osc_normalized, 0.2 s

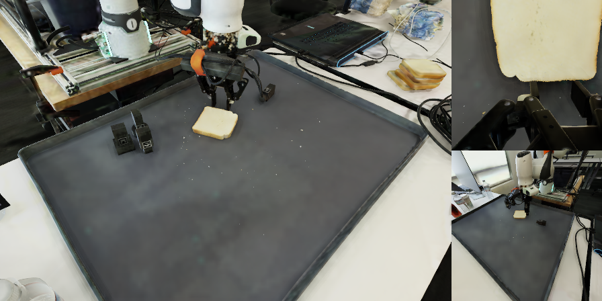R 435 38 12, 1 -1 -100, -88 -47 0, 41. Camera 893 -380 466, -50 48 -72, 67 74 3

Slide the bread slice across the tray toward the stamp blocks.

[0.036, -0.064, 0.001, 0.000, 0.000, 0.000, 0.08]
